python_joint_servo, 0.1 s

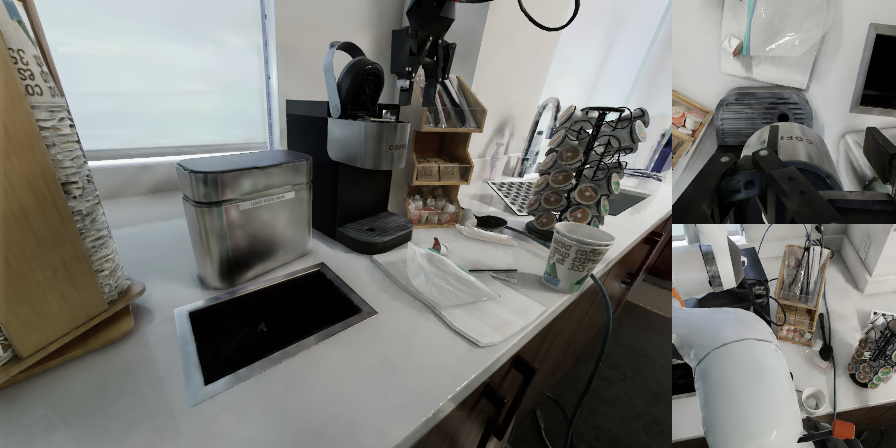R joints 2 10 6 -87 -1 98 4, 612 78 330, 0 1 -100, -7 100 1, 64. Camera 270 487 329, 74 -53 -42, -57 -82 4
arm.servo_j([0.035, 0.169, 0.103, -1.520, -0.017, 1.704, 0.063])
arm.gripper.move(0.064)

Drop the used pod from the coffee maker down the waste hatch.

arm.servo_j([0.034, 0.318, 0.099, -1.314, -0.043, 1.668, 0.028])
